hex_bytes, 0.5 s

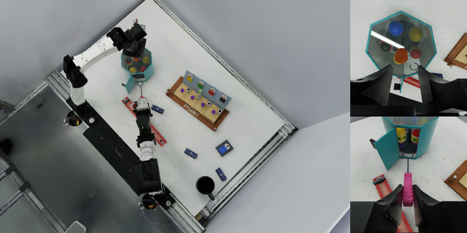R -173 1367 381, -16 26 95, 99 -1 17, 17. L -203 1291 612, 12 94 31, 96 -4 -27, 51. Camera 1487, 0 98 22, 100 0 0

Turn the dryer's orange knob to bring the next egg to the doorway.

800800800800800800FFF7FE7FB8057FC80B7FD697
